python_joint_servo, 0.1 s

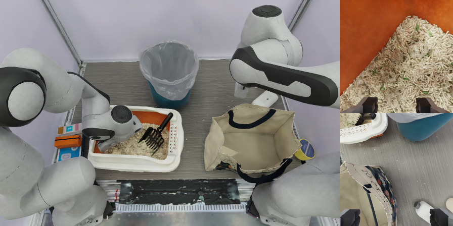R joints -34 -28 -1 -147 -1 118 -6, 356 -225 338, -2 -1 -100, 96 -27 -1, 77. L joints 74 6 -40 -168 65 160 -72, 253 260 65, 6 24 -97, 59 -79 -16, 42. Camera -123 15 956, 50 2 -86, -1 -100 -3
right.servo_j([-0.598, -0.489, -0.025, -2.565, -0.019, 2.058, -0.109])
right.gripper.move(0.077)
left.servo_j([1.291, 0.098, -0.698, -2.931, 1.141, 2.792, -1.265])
left.gripper.move(0.042)

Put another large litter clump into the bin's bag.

right.gripper.move(0.078)
left.servo_j([1.290, 0.124, -0.694, -2.919, 1.164, 2.798, -1.297])
